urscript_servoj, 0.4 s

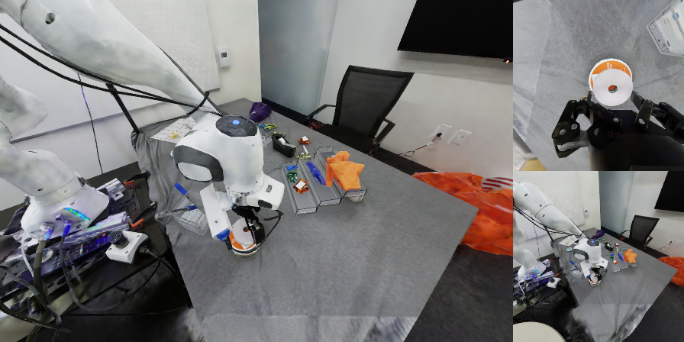R joints -36 33 -8 -116 8 148 -39, 430 -413 61, -1 0 -100, 21 98 0, 88. Camera 314 -653 535, 39 62 -67, 82 -58 -6
servoj([-0.6202, 0.5757, -0.1402, -2.0242, 0.1453, 2.5914, -0.6843])
rq_move(0)

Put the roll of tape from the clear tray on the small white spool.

servoj([-0.5740, 0.4743, -0.1597, -2.0489, 0.1185, 2.5137, -0.6305])
